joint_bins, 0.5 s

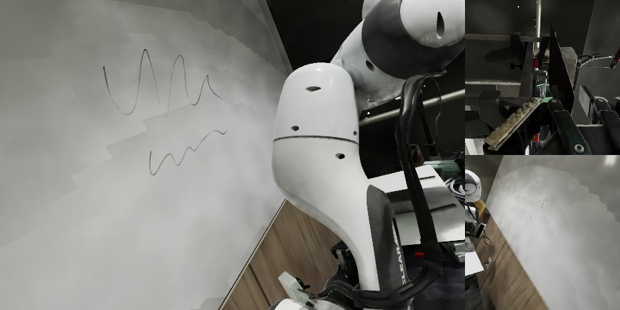R joints 35 76 17 -73 -47 54 -103, 373 171 50, -20 -98 5, 6 3 100, 31. Camera 247 609 428, 60 -78 -18, -76 -49 -43

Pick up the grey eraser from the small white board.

147 152 124 181 126 108 109 92
